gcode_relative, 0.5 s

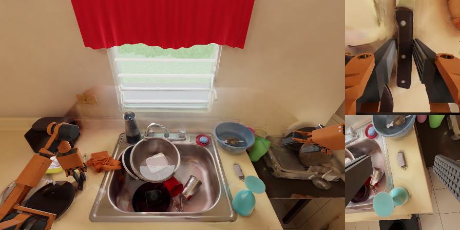R 477 -451 308, 54 20 -81, -18 -92 -35, 73. L 533 458 20, 0 1 -100, 33 -94 -1, 23. Base. Camera 49 -1 761, 81 0 -59, 0 -100 0

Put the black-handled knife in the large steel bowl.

T2 G91 G1 X-2.5 Y-1.6 Z32.9 A0.1 B0.1 C-0.1 S0.0
